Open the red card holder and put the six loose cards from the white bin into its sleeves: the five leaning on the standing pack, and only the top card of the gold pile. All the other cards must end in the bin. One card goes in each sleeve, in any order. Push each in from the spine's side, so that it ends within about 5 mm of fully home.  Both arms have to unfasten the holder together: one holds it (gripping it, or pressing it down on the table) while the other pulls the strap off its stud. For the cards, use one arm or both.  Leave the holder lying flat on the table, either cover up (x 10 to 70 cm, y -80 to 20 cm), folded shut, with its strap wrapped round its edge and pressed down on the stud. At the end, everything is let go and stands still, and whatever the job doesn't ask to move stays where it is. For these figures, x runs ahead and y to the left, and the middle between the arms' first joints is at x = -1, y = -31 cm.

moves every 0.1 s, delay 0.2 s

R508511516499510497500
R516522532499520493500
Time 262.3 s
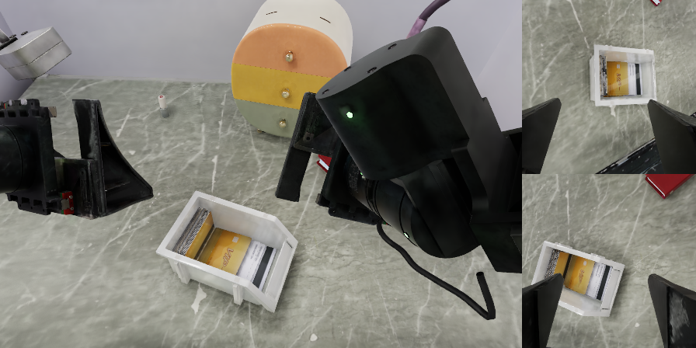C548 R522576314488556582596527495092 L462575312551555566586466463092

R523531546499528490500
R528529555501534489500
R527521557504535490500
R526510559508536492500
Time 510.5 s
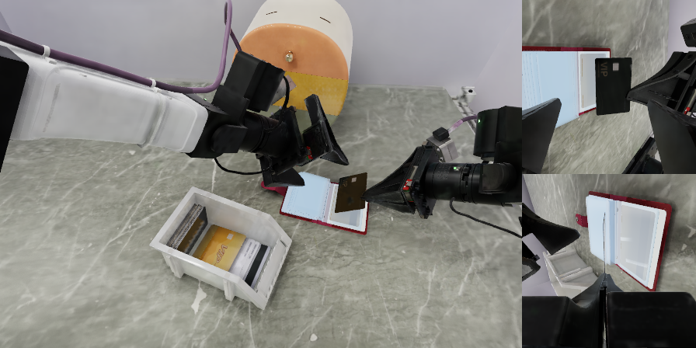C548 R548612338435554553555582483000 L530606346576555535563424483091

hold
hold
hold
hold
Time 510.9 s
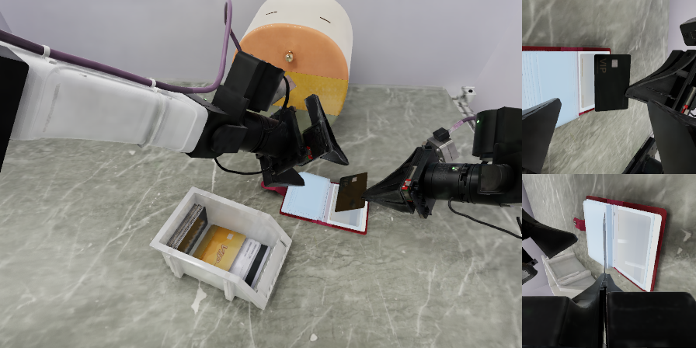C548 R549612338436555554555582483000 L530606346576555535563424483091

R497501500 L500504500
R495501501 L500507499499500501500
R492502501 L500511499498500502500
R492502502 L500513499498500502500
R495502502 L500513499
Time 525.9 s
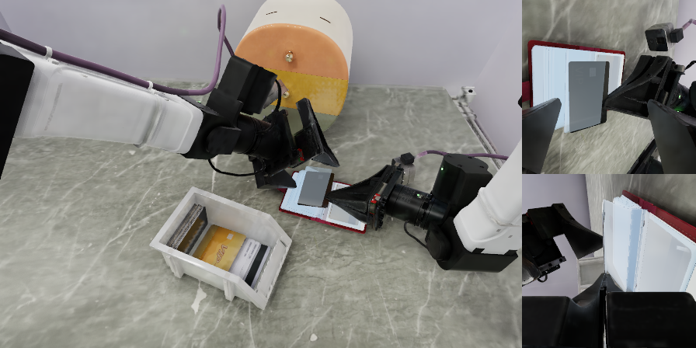C548 R534617341421520558520598493000 L527609348574558535565425486091

L499505500
L499504500
L499504500
L500504500
L500502500
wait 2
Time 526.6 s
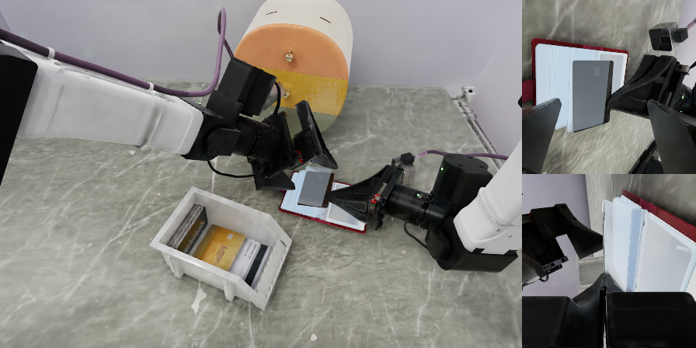C548 R534617341421520558520598493000 L527611348573558535566426487091

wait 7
L503499499
L505499497
L507499496500501500500
L510499494501502500500
L511499493
L512500494501502500500
L512502494
L511504494500502500500
L509505496
L508505498500501501500
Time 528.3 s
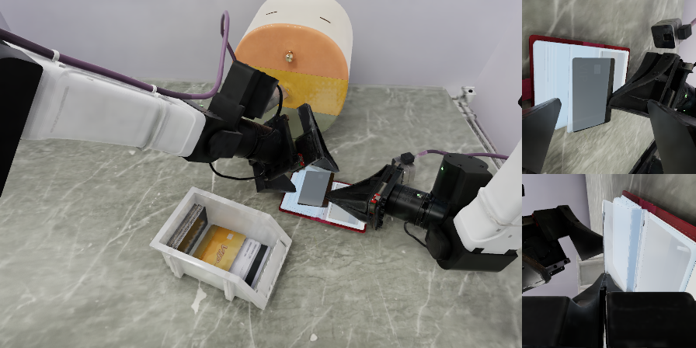C548 R534617341421520558520598494000 L528612346573559534566426486091

R500500501 L508503498
R501500502500502500500 L508502498
R501500502 L508502498
R502500503500503500500 L508502498
R502500503500503500500 L507501498
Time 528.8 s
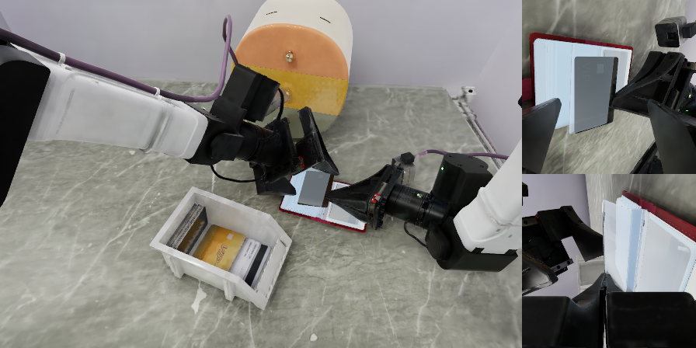C548 R534617342422520559520598493000 L528613346573560534566426487091

R502500503500504501500 L506502497
R500501502500503501500 L504502497
R499501501 L502502498
R498503500 L501502499
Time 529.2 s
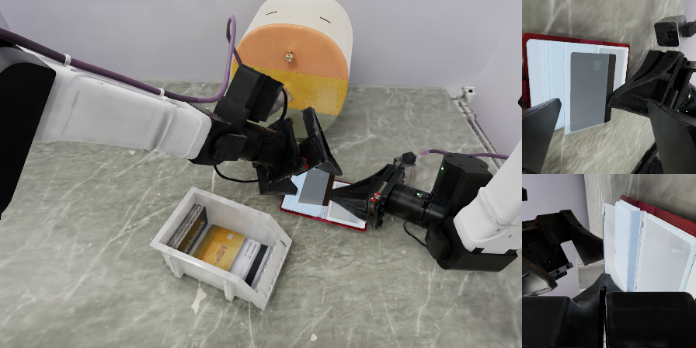C548 R535617343423520561521598494000 L529613346573559533566426486091

R497504499 L499502499
R496505499 L499502499
R495506498 L499502499
R495506498 L499502499
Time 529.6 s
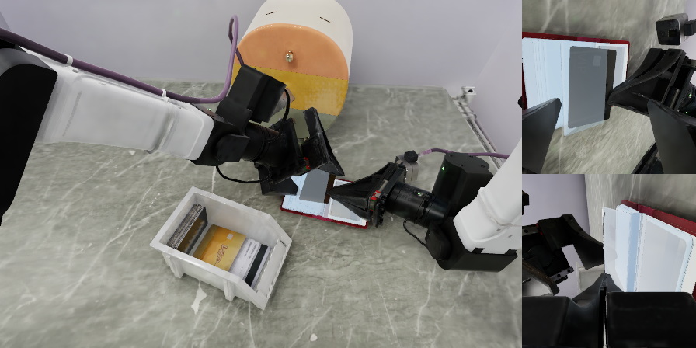C548 R535616344424520562521598494000 L530613346573559534566426485091

R495505498 L499502499
R496504497
R496504497
R496504497
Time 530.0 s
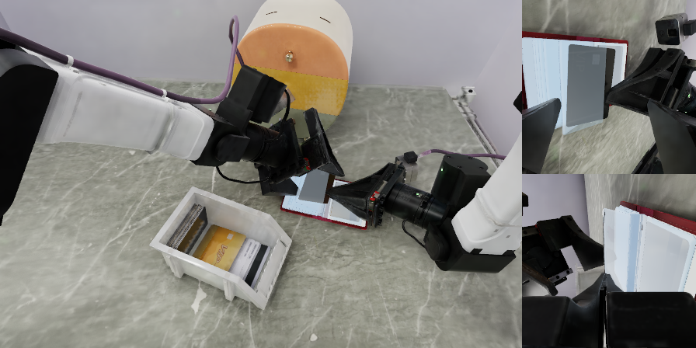C548 R535617344425520563521598495000 L530613346573559533566426485091

R496504497
R497503497
R498503497
R498502497
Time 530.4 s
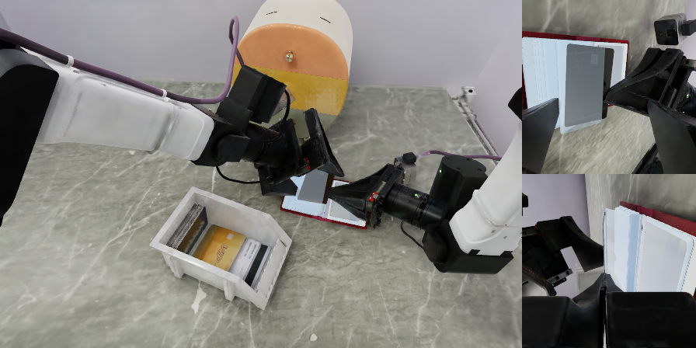C548 R535617344425519563520598494000 L530613346573559533566427485091

R498502497
R498502498
R498502498
R499502498
R499502498
R499502498
R499502498
R499502498
R499502498
R499502498
R499502498
R499502498
R499500499499499498500
R499499499499499497500
R499497500499499496500
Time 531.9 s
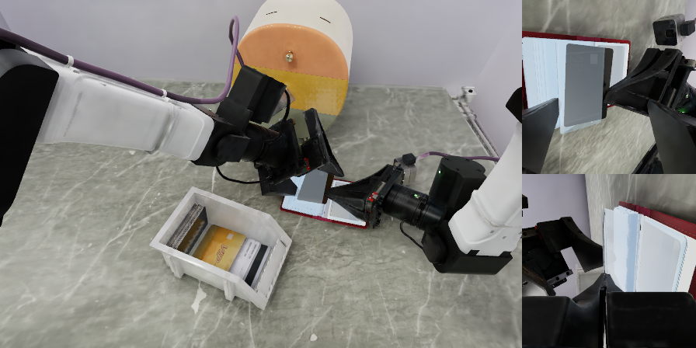C548 R535618344425519563519598493000 L530613346573559534566427486091

R500495500500499494500
R499496501500498494500
R498496501501496494500
R497496502501495494500
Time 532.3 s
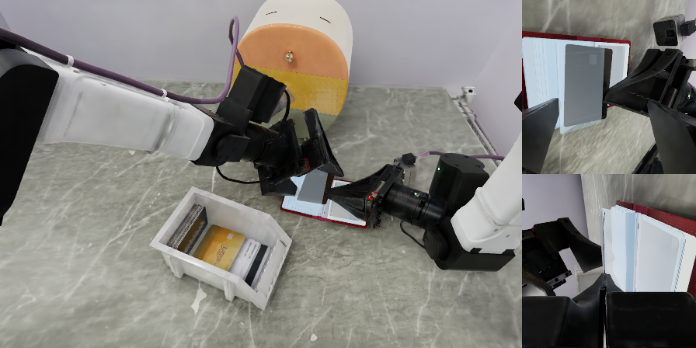C548 R535618344426524563522597490000 L530613346573560534566427486091

R497496502501494494500
R496496502501493494500
R496496502501493494500
R497497502501494495500
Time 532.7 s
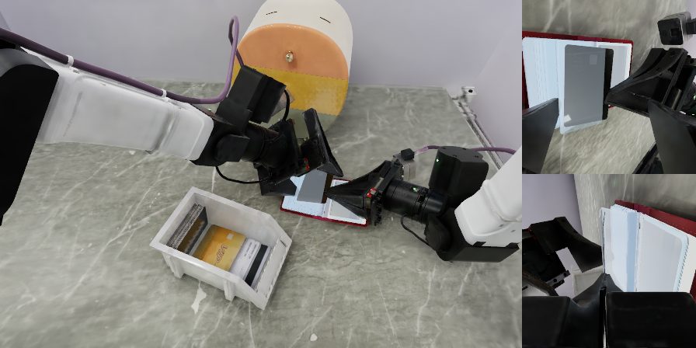C548 R534617344425528560527596490000 L529613346573560534567427486091

R497497501502495497500
R497497501502496498500
R498497501503497498500
R498497501503497498500
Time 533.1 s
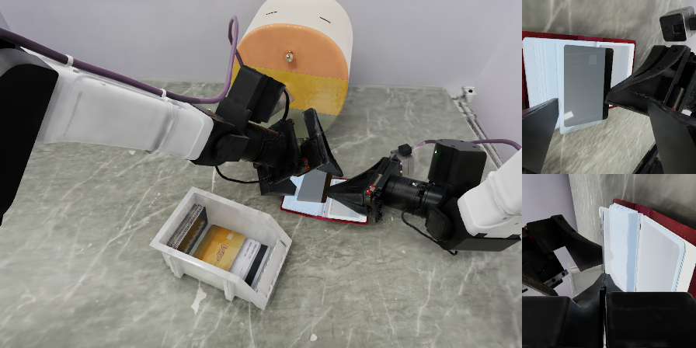C548 R534617344424530558529595489000 L529613346573560534567427486091

R498497501503497498500
R498497501503497498500
R498497501503497498500
R498497501503497498500
R498497501503497498500
R498497501503497498500
R498497501503497498500
R498497501503497498500
R498499501500497492514
R499501501498498487509
R499504500497498481513
R499502501497498479500
R500504500496498478512 L501499499
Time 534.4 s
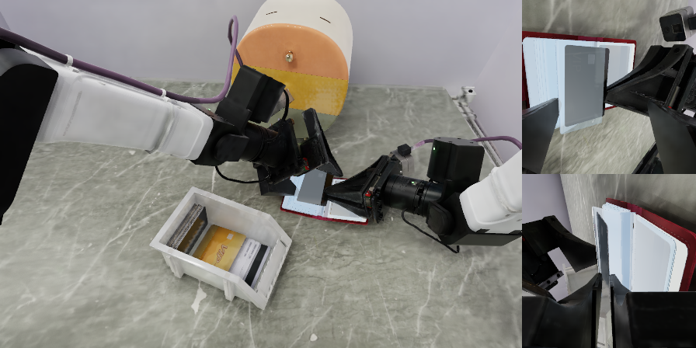C548 R535618344427538557536592485009 L529613346573560534567427486091

R500505500496498478508 L502500498
R505499498497498483506 L502500498
R509491498500497489500 L502500498
R520485500502500494500 L502500498
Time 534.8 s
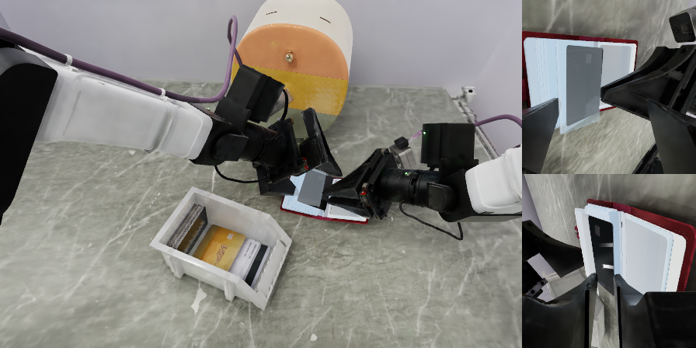C548 R533621343434555552553582480021 L529613346573560533566427486091

R528481503504502496500 L502500498
R524482507505502497500 L501500499
R519483509506501498500
R512486509506500499500
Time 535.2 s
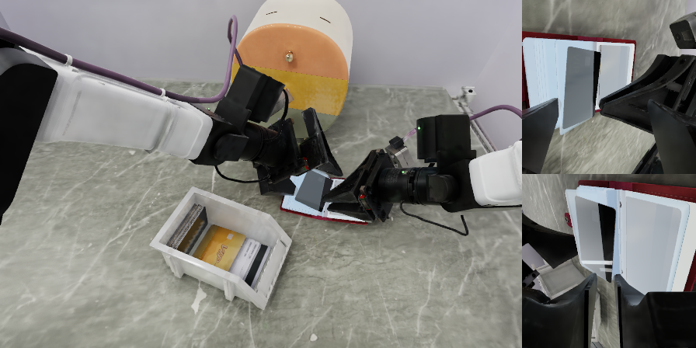C548 R536619340436560549557579477021 L529613346573559533566426486091

R510487510506500499500
R510485512507500500500
R509485512507500500500
R508485512507500500500
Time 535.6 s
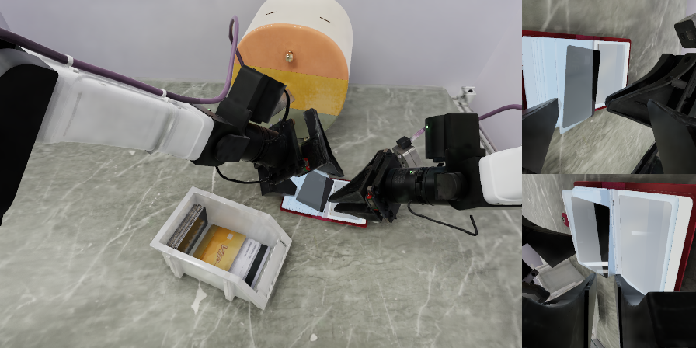C548 R537619339437561548558578477021 L530613346573559533566426485091

R506489508506500500500
R502494504503500500500
hold
hold
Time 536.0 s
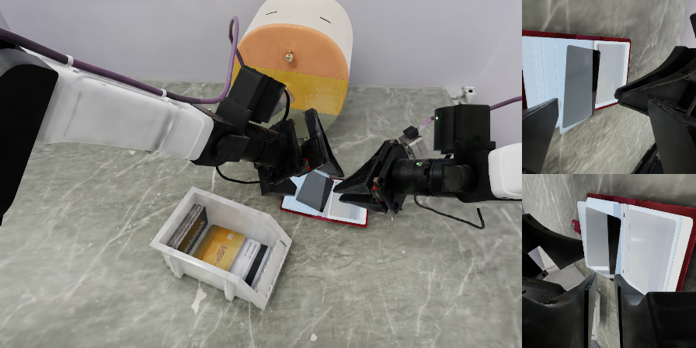C548 R539615342437558552558580482021 L530613346573559533566426485091

hold
R502504507500500500493
R504506514500500501493
R506509520500500501488
R507513522499501501493
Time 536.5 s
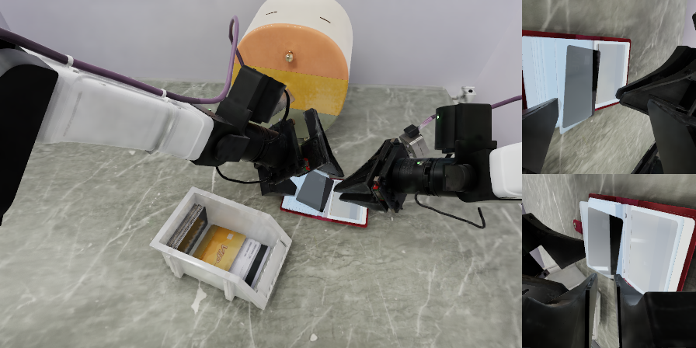C548 R539615343437557553558580483015 L530613346573559533566426485091

R505513514
R503512513499500501493
R503510512500500501493
R504511514
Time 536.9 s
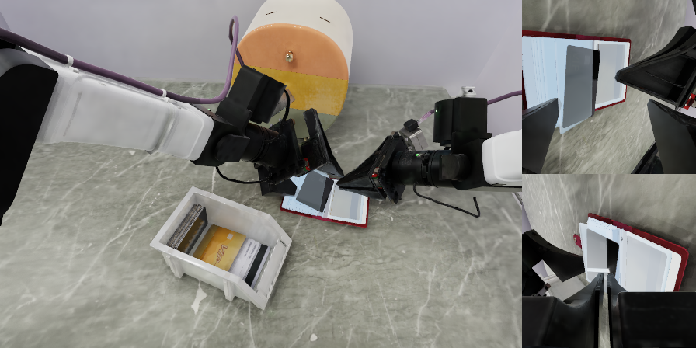C548 R541617349437557553557580482002 L530613346573559533566426485091

R504510510
R501511507
R499512505
R498512503
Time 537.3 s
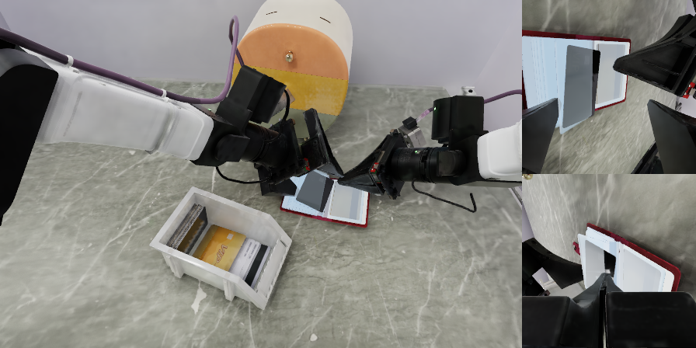C548 R542618352436556553556581482000 L530613346573559533566426485091

R497514502
R497514502
R497514502
R498513501
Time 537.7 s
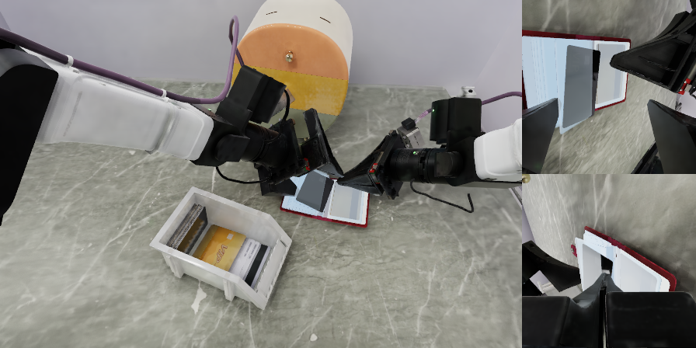C548 R542619353436555554556581483000 L530613346573559533566426485091

R498510500
R498509500
R498509499
R498509499
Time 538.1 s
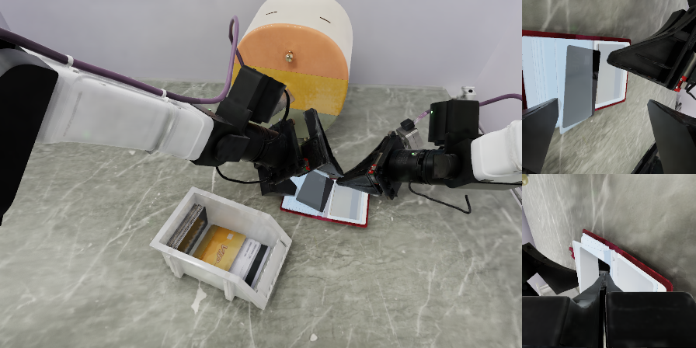C548 R542620353436555554556581484000 L530613346573559533566426485091

R498508499
R498506499
R498503499
hold
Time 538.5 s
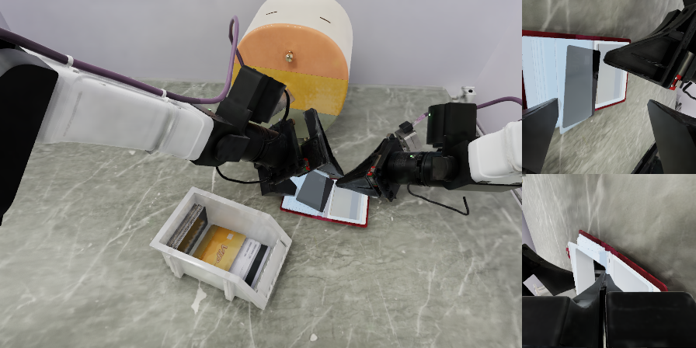C548 R542622353436556553556581483000 L530613346573559533566426485091

hold
hold
hold
hold
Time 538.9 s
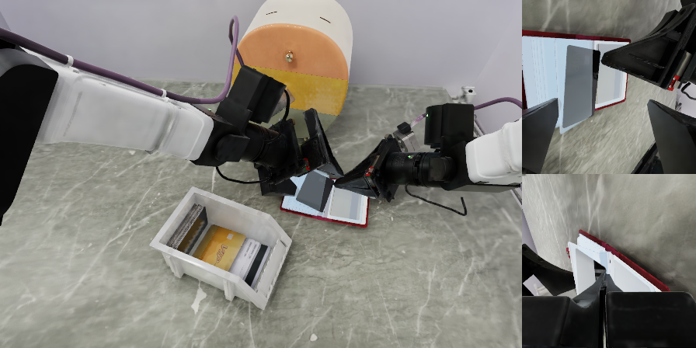C548 R541622353436556553556581482000 L530613346573559533566426485091

hold
hold
R499501500
R496501500
R495501501
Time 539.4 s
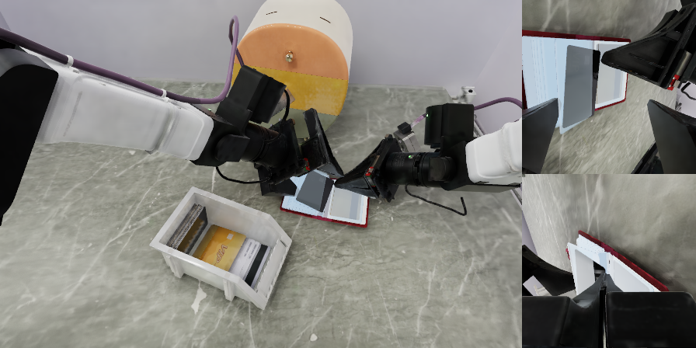C548 R541622353437556553556581482000 L530613346573559533566426485091

R493501501
R493501501
R492501501
R492501501
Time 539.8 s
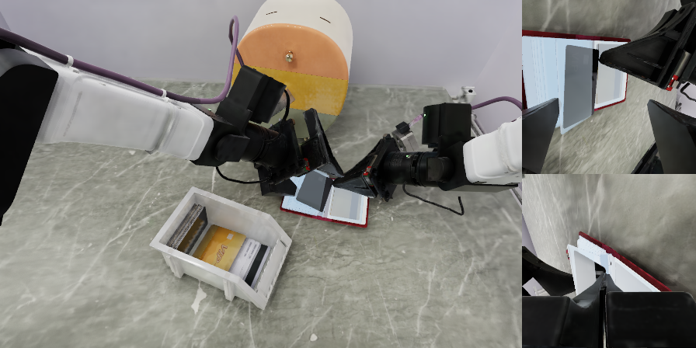C548 R540622354437556554556581482000 L530613346573559533566426485091

R491501501
R492501500
R494500500
R495500500
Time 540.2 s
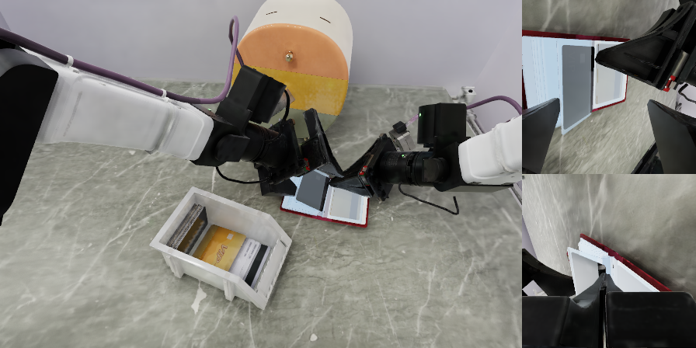C548 R539622354438556554556580482000 L530613346573560533566427486091

R495500500
R495500500
R495500500
R495500500
R496500500
R496500499
R497500499
